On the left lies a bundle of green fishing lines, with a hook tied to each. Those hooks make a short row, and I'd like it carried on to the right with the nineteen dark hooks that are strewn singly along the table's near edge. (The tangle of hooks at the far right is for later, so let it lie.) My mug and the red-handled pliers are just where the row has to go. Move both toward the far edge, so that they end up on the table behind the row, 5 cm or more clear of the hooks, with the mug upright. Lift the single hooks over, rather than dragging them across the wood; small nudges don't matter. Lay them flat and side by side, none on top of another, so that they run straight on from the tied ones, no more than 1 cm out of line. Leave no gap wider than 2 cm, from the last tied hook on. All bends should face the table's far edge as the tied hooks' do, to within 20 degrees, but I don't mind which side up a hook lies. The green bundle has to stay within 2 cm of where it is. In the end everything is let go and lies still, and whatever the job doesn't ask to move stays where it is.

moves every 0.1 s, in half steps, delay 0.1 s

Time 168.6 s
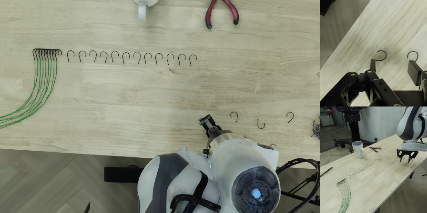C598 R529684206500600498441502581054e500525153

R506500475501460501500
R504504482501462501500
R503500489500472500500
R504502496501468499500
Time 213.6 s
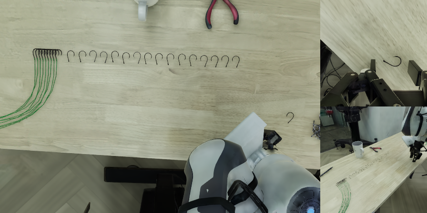C598 R548687200499600499573502569054e497530157

R497510508
R497508511
R499508513
R499506513
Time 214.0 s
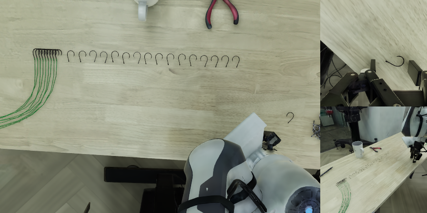C598 R548688199498600499573502568054e497530157

R500506514
R500504514
R500504514
R501504516
R501504516
R500504514
R500504511
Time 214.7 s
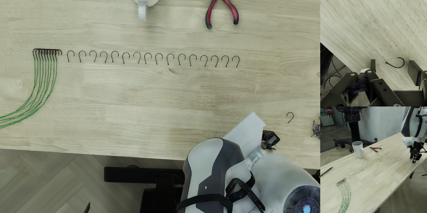C598 R548688200499600499574502568054e497531158

R501502507
R503502503
hold
hold
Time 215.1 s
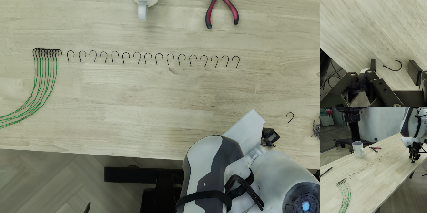C598 R548689201499600499574501567054e497531158

hold
hold
hold
hold
R499498499500500500460
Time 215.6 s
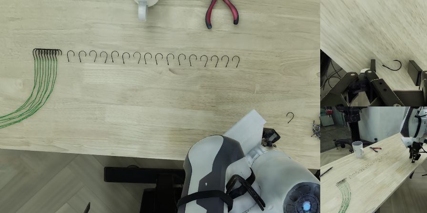C598 R548689201499600499574501567054e497531158

R500496500500500500460
R500496500500500500460
R497498497500500500460
R496500493499500501468
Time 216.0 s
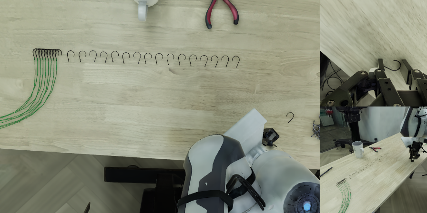C598 R549688202499600500574501567028e497531158

R496500493499500501472
R496500493499500501472
R496500493499500501472
R496500493
R496500493
R496500493
R496500493
R496500493
R497500494
R497500494
R497500497
R497500497
hold
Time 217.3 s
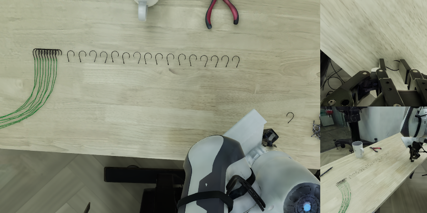C598 R548688202499600500574501567028e497531158

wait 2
R497486500
R499472501
R500460531499484499490
R506448565503468497490
R506454568503472497490
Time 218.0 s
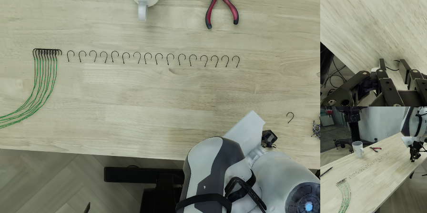C598 R547686202498600497570503571028e496530157

R510462586504470499490
R516474598504466499490
R520480607504464496490
R524488617504462496490
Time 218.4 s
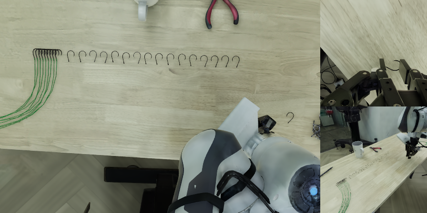C598 R545681212497600498559503580028e495530157

R526496622503460494490
R528504622501460496490
R530508623501458496490
R531508624501458496490
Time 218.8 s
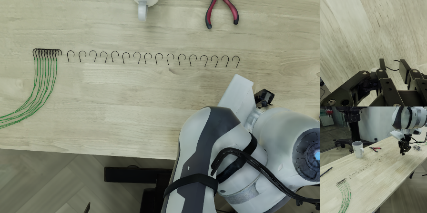C598 R545680226497600498544503590028e495534160

R530508617504460496490
R527510617504458496490
R523512610503458497490
R520514599503460497490
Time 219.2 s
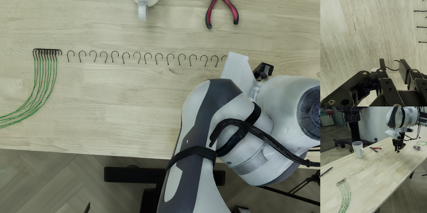C598 R546680238498600497526503596028e496540163

R518516589504460499490
R518518578504462499490
R518518569504464499490
R517516559504470499490
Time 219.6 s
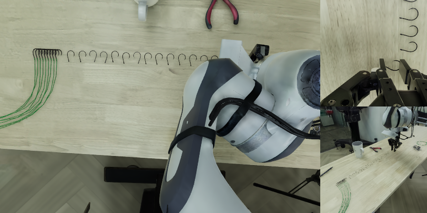C598 R547682246499600497510503599028e498546166

R516516549504470499490
R513518541504466499490
R513520535504464499490
R513514533504470499490
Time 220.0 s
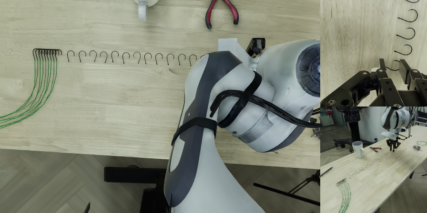C598 R547685248499600497496503600028e500549167

R513512533504480499490
R513508533506488497490
R513508533506490497490
R511506531506492497490
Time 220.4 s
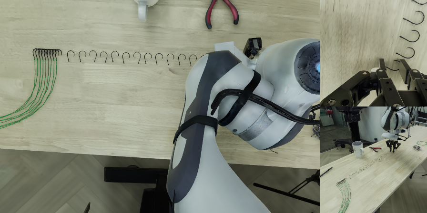C598 R547687248499600496490504599028e501550167

R513506533506494497490
R513504533506494497490
R513504533507494499490
R514502531507494499490
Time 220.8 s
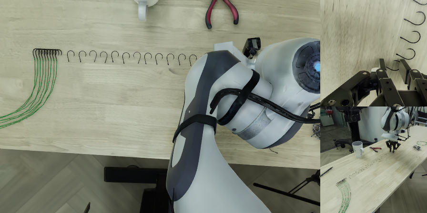C598 R547687248499600496490504599028e501551168

R514502531507494499490
R514502531506494497490
R513500533506494497490
R511502528506496497490
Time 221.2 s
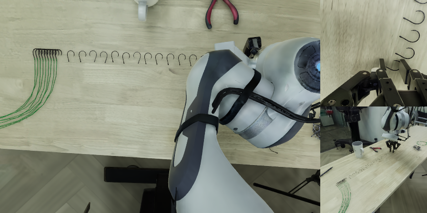C598 R548687250499600497489503599028e502551168

R509504520
R506504511
R503502506
hold
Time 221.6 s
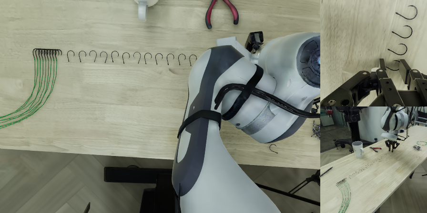C598 R549688252499600498488501599028e503553168

hold
hold
hold
R499498496
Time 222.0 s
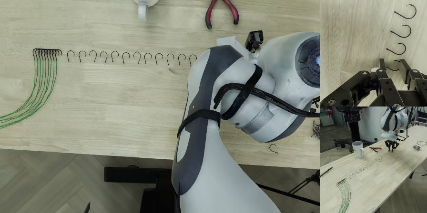C598 R549688253500600499487501599028e503553168

R499498496
R499498496
R499498496
R499498496
R499498496
R499498496500500500526
R499498496500500500526
R500482492500500500526
R501466487500500500519
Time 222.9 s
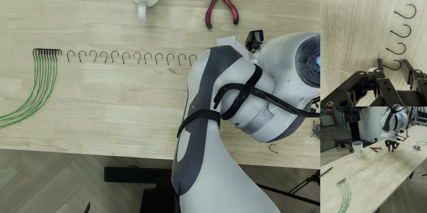C598 R549688253500600499487501599044e503552168

R511460460500492500510
R521458434500484500500
R523464424497482500500
R525472409499482501500
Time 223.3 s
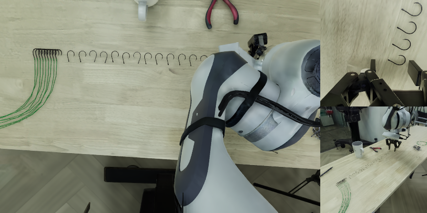C598 R551684248500600499482501598054e503548166

R525478404499480501500
R528482398499480501500
R518484419500484503500
R515484419500484503500
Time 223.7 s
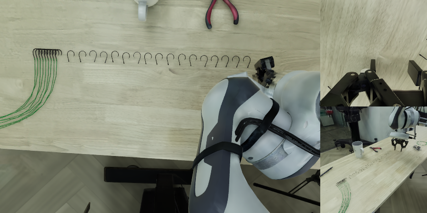C598 R557683234501600498473502596054e505541163

R515484419501482504500
R520486409503480503500
R515486428503486503500
R518486425503486503500
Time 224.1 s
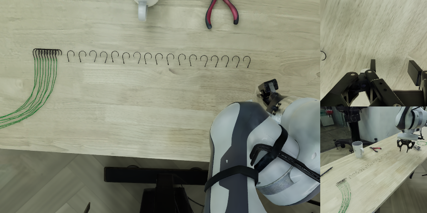C598 R560683223501600498465502594054e508536159

R520484424503484503500
R523486415503480503500
R517486435503486503500
R518488431503484503500
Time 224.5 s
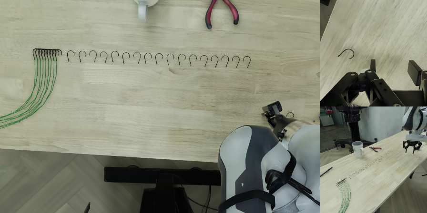C598 R564683211501600498458502591054e512532156

R518488434503482503500
R517490435501480501500
R518496442501480501500
R515500453501480501500
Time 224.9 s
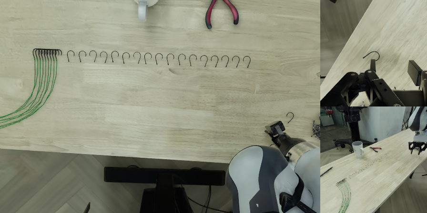C598 R567683201501600498449502586054e515529152

R513502462501482501500
R511502472501486501500
R508506483501486501500
R507508493504484501500
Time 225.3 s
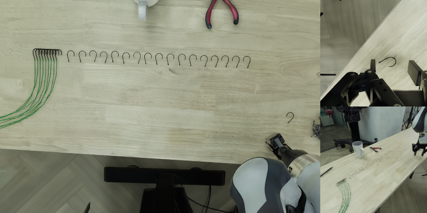C598 R568685196501600497442502582054e518528151

R504510499504482501500
R506510500503486500500
R508512500500490500500
R510512501
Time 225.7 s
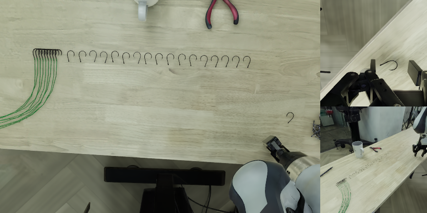C598 R567686196500600498436501577054e520528150

R510512501
R511514503
R511512503
R513512504
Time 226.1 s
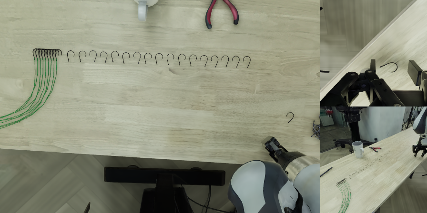C598 R567687195500600498435502576054e520529150

R514510503
R516510504
R514510506
R514508506
R514508506
R514508506
R514508506
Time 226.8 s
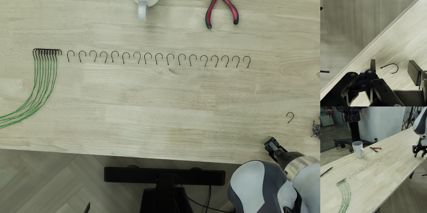C598 R567687195500600498435502576054e520529151

R510506507
R507504507
R503502506
hold
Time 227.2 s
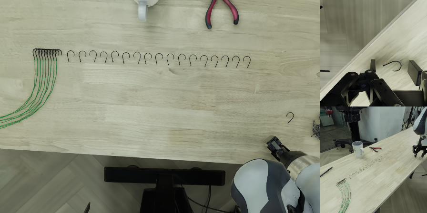C598 R569688196500600498435501576054e521530151

hold
hold
hold
hold
R499498499500500500460
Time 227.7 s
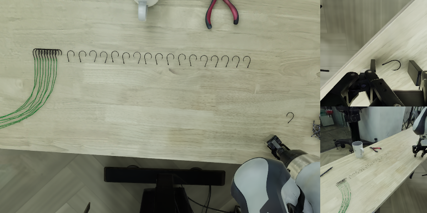C598 R569688196500600499435501576054e521530151

R499498499500500500460
R499498499500502500460
R499498499500502500460
R499500496500502500468
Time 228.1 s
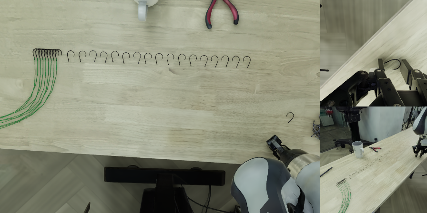C598 R569688197501600499435501576028e521530151

R497502494500502500472
R497502494500502500472
R497502494500502500472
R497502494
R497502494
R497502494
R497502494
R497502494
R497502494
R497502494
R497486497
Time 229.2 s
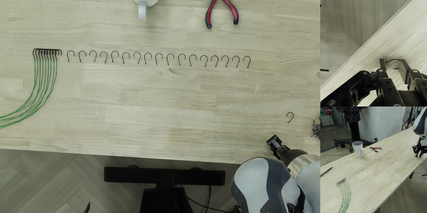C598 R569688197501600499435501576028e521530151

R497470500
R490460530499512501490
R485450558499526501490
R482450566499526501490
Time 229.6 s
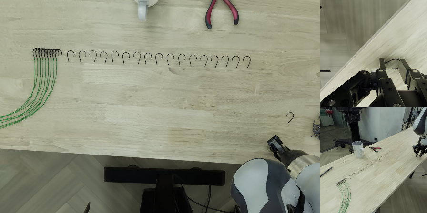C598 R568687197501600499440501580028e520530151

R477458588500528503490
R477468596500528503490
R480476605499532501490
R489484582499524501490
